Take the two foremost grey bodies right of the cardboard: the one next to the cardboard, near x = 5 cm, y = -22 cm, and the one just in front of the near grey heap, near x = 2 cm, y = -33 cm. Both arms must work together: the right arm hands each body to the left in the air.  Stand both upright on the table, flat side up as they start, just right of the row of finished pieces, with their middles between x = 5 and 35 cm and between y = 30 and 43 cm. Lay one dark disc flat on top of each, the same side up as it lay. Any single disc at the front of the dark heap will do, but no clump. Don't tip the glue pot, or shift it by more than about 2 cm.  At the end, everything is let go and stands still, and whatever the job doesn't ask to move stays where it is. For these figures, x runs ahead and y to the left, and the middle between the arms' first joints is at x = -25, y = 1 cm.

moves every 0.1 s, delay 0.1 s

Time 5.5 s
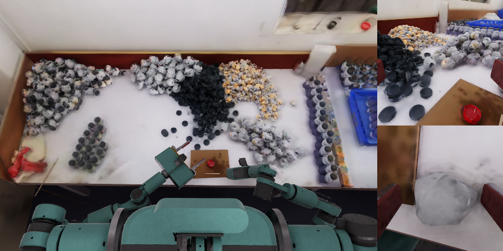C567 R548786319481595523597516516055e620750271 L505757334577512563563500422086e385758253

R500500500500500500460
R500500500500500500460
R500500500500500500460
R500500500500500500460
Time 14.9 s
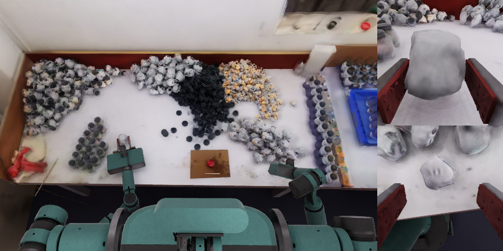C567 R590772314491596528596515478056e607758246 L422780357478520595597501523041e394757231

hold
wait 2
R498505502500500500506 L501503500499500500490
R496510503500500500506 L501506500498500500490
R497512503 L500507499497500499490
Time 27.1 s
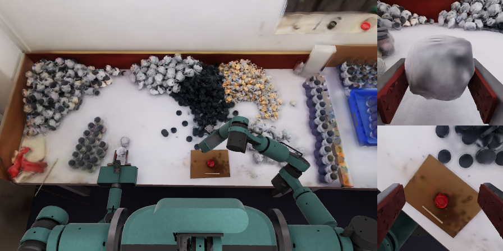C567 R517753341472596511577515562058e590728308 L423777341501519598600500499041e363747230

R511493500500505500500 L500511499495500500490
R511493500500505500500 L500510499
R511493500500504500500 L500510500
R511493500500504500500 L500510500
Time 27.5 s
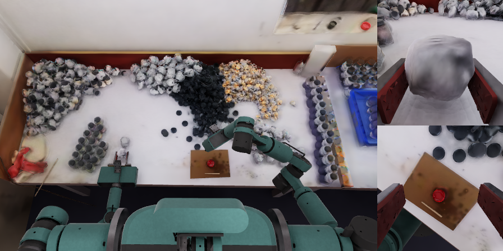C567 R521750340473596512581516556058e591729308 L423781341501525597600501499041e363747230

R511493500500504500500e499504497 L500510500
R510493500500504500500e498504496 L500510500
R510494500500505500500 L501507500
R510493500500505500500 L501505500
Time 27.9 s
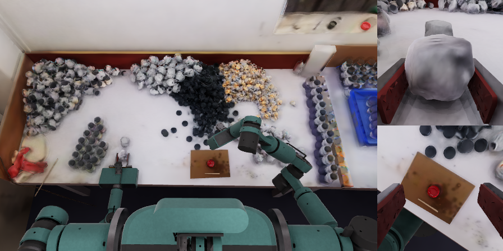C567 R526747340474596514585515551058e592729308 L423786340501525597600501499041e364747231

R506496500 L500503500500500500528
L500500500500500500528
L500499500500500499521
hold
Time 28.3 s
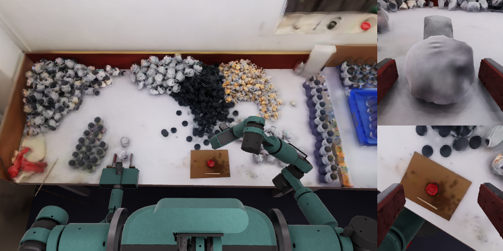C567 R528746340474596515586516548058e592729308 L423787340501525597600501499066e364747231

hold
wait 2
R504497500500502500500 L500495499497501500500
R509494500500504500500 L500490498495502500500
R511493500500504500500 L500488498494502500500
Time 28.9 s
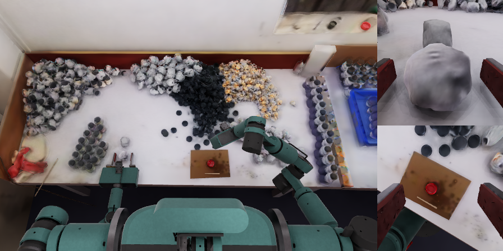C567 R529745340475596515587516546058e593729308 L423784341502527596600500498068e363747231

R511493500500504500500 L500488497494501500500
R511493501500504500500 L500488497494501499500
R511493501500504500500 L500489497494502500500
R511493500500505500500e497503498 L504491498489502501478
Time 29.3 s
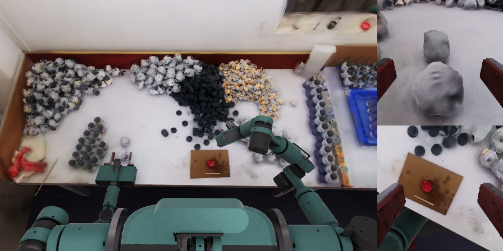C567 R534742340476596517590516540058e594729308 L423779340504536593600500495068e361745230

R510493500500505500500e495503497 L508493499483503501478
R509493499500504500500 L509492500482503500491
R511493500500504500500 L509492500482503501500e518515521
R511493500500505500500 L509491500482503501500e527518524
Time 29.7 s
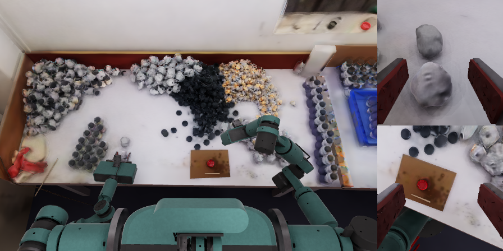C567 R539739340477596519593516534058e593729308 L425777338507558581599503490047e362748238

R511493500500505500500 L509491500483503500500
R511493500500504500500 L510490500483503500500
R510493500500504500500 L510489500483503501500e538515545
R510493501500504500500 L510489501483504502500e544511546
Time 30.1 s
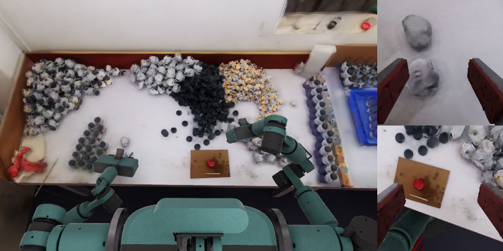C567 R543736340479596520595516527058e594729308 L429774337508578562599502484047e373754252

R511493501500505500500 L510489501482503501500
R506496500 L506492502491501500500
L503496503
hold
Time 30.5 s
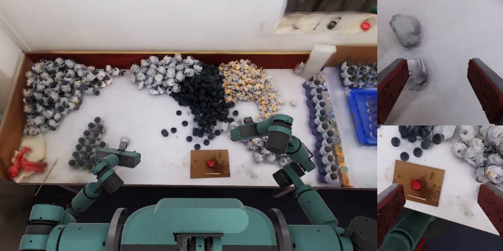C567 R547733340480596521596516522058e594728309 L432769338509588546598500481047e387756268

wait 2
L502501501e501500502
L509504505499501500500e506500506
L518508509498502500500e513500511
L527511513498502501500e519499516
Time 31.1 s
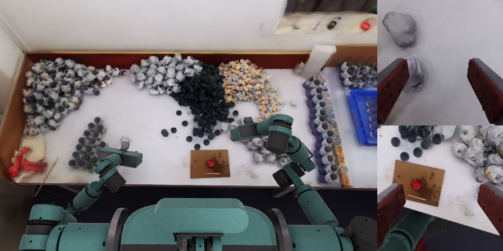C567 R547733340480596521596516522058e594728309 L435772338509589545598500480047e389756269

L535513517497503501500e524498521
L541513519496504501500e528496524
L545512520496503501500e532494526
L548512521496503501500e534491528
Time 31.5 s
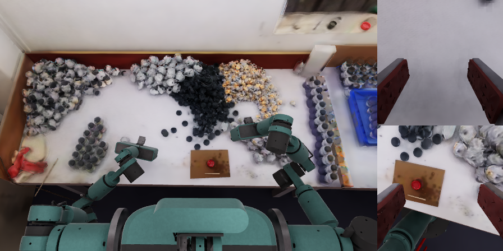C567 R547733340480596521596516522058e594728309 L450778345509591539597501475047e399755278

L550511520495504501500e535488528
L551507518495504501500e536485528
L550505516495504501500e536482527
L547503513495504500500e534480525
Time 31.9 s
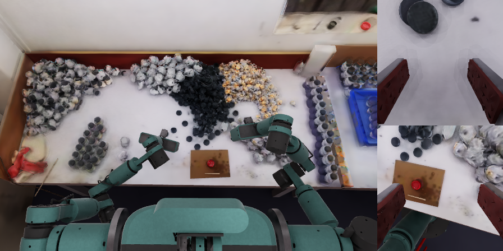C567 R547733340480596521596516522058e594728309 L472783353509594532595501470047e415750289

L543500510495503500500e532479522
L538499508495503501500e530478520
L533498505496502501500e526480517
L526497503497501501500e521483512
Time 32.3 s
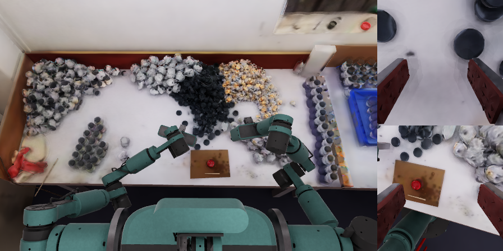C567 R547733340480596521596516522058e594728309 L490784356509597524594500465047e428742298

L518497502498501501500e515487509
L511498501e509492505
L504499501e503497502
hold
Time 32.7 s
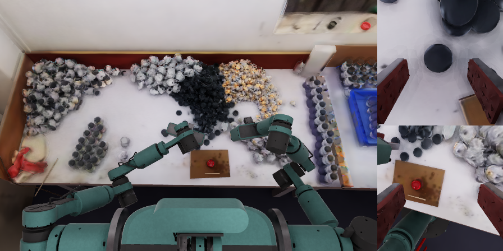C567 R547733340480596521596516522058e594728309 L496783357508597521593500464047e433737301

hold
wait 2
L500505501
L500509502
L500507502
